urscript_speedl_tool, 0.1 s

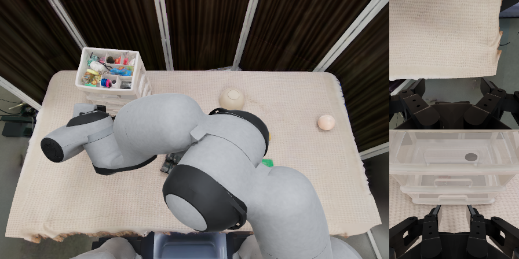R -335 749 356, 8 76 64, 99 -1 -11, 38. L -601 559 129, -2 100 -2, 1 -2 -100, 85. Camera 845, -1 93 37, 100 1 0

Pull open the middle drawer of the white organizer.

speedl(in_tool([0.000, 0.000, 0.000, 0.00, 0.00, 0.00]), a=5) # right
rq_move(140) # right
speedl(in_tool([0.000, 0.000, 0.000, 0.00, 0.00, 0.00]), a=5) # left
rq_move(0) # left
